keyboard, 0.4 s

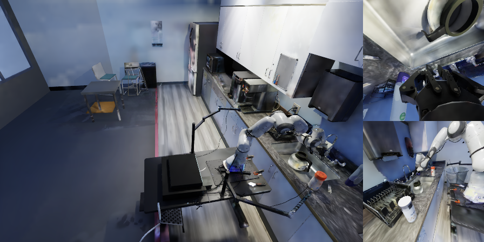R 1330 1171 1130, 46 88 -8, 35 -10 93, 36. Camera 1280, 0 56 83, 100 0 0

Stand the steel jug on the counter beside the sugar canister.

> a26 f12 w47 i4 e14 j7
